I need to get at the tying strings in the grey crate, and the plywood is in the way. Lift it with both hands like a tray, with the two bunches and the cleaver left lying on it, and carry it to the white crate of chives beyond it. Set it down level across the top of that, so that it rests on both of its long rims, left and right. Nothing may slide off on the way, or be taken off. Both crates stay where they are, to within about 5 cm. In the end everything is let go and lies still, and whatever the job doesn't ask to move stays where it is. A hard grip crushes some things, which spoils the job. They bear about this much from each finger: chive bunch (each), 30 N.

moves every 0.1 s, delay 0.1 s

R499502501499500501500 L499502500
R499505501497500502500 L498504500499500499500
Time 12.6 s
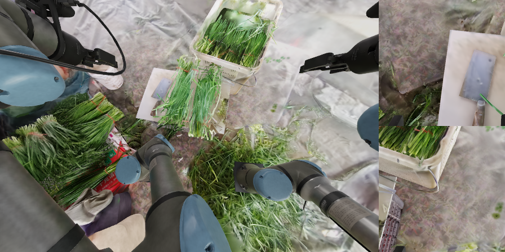C573 R600588323504588547600500493088 L421587336503588547600501492088

R496515504490499508500 L495514501496501496500
R493523506484498512500 L492523502494501494500
R490534509479497522500 L488534502492501491500
R488538510478497528500 L487540502491502488500
R488538511480499535500 L486543502490502485500
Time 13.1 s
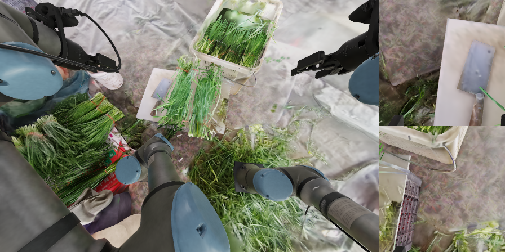C573 R597598325484595527598518494088 L418596337511591539599492491088

R487535511483501537500 L486543503490503484500
R488532511489504540500 L487542502490502482500
R488531511492506541500 L488542502491502481500
R489530510496509542500 L489541502492501479500
R489529510498511541500 L489540502494502478500
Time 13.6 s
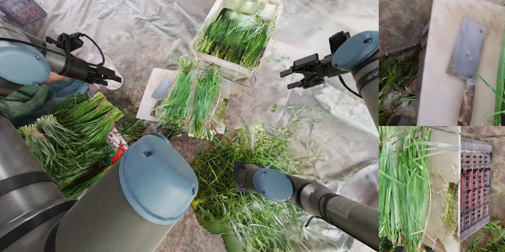C573 R591614331431571512569570482088 L411615338537590524593464491088

R490528511501514541500 L489539502495501476500
R490528511503516539500 L490538502496500476500
R490528512505518538500 L491537502497498475500
R490528512505520536500 L492537502499497475500
R490529513504523533494 L493535502500496474494
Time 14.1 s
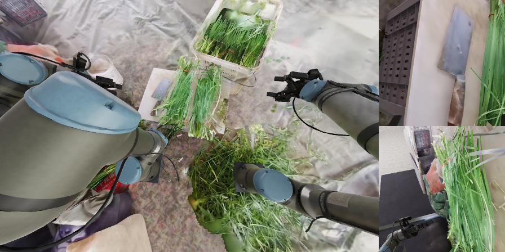C573 R586627336407516534508597477088 L407633338568572517573432495088

R490531512501525531494 L494535502501495474494
R488535514498528524486 L495533502501493473486
R487537514495529519492 L495533502502492474492
R483543517492528504483 L496532502503490474484
R481548517489525495491 L497532502503489475491
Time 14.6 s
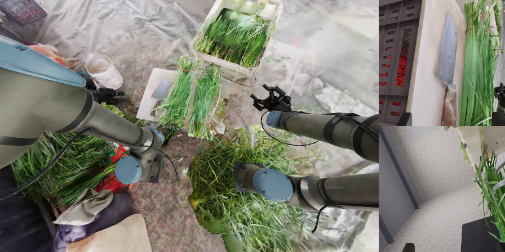C573 R581642342431482570461591485074 L404649339589538525539408500074

R476549517495513481484 L500532502503487475484
R473548516502504474493 L502533501503487476492
R471541516511496473491 L507531500503488480490
R469536514515495476500 L511529498502489484500
R472525511513494485500 L515521498501494492500
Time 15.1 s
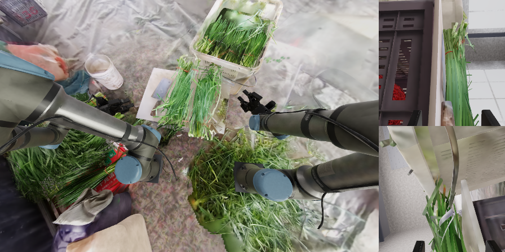C573 R569663350440500580488599491057 L405663340590503543504400500057

R474518508508494490500 L515514497500497497500
R483508505503496497500 L511506499
R490504503501498499500 L507503499
R497501501 L502501500
hold
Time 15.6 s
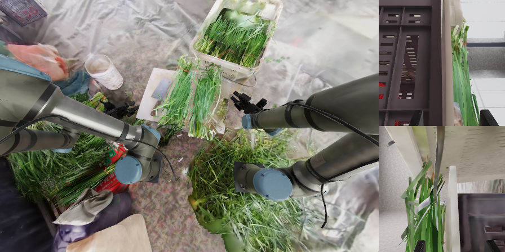C573 R561669353435500576500600500056 L410668338588499547499400500055

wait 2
R498500501 L503499501
R496499503 L506499502
R490499508 L514498504
R486498513 L520498506
R484497515 L523498507
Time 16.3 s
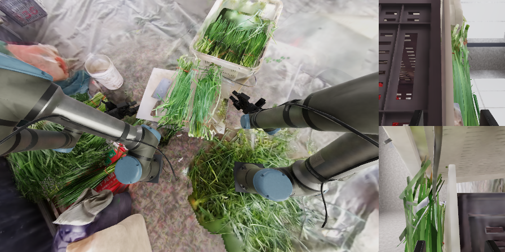C573 R559669354435500576500600499056 L414668339588499547499400500055

R486498514 L522498506
R490499509500500499484 L515499504500500500485
R494500506500500499484 L510499502500500500485
R498500502500500500460 L503500501500500500460
R499498502501500500460 L502499501500500500460
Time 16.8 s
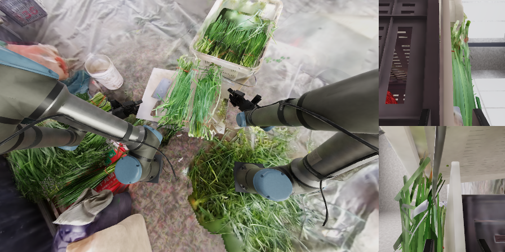C573 R554669359435501576500600499040 L421667341588499547499400500041

R500499501501500500461 L500500501500500500461
R500500500500500500477 L500500500500500500476
R499499500500500500492 L500500500500500500487
R499498500500500500492 L500499500500500500487
R500498501501500500492 L500499500500500500487
